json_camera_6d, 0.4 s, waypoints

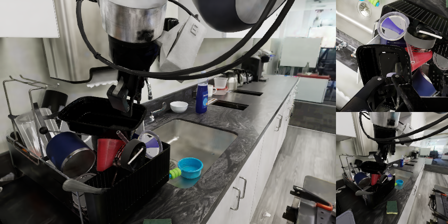R -76 -18 434, -15 63 76, -31 70 -64, 44. Camera 455, 0 -94 -34
{"arm": {"position": [-0.076, -0.018, 0.434], "rotation": [0.940, 0.329, -0.091, -0.309, 0.704, -0.640], "gripper": 0.044}}

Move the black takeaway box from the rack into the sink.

{"arm": {"position": [-0.171, -0.007, 0.463], "rotation": [0.973, 0.221, 0.074, -0.140, 0.810, -0.570], "gripper": 0.044}}
